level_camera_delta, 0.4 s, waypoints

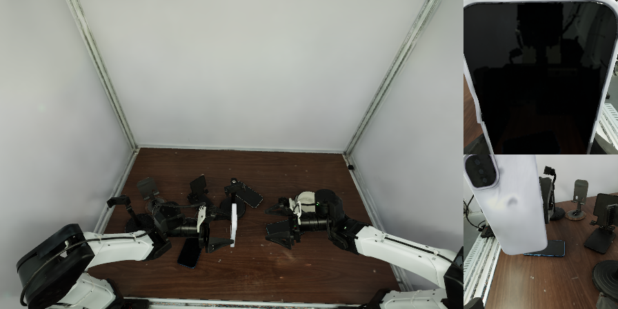R 130 664 334, -96 27 6, 10 13 99, 89. L 7 657 315, 100 3 0, 0 -1 -100, 75. Camera 876, 1 72 69, 100 -2 0

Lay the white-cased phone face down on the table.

R474465485511495521501 L500500500500500500482
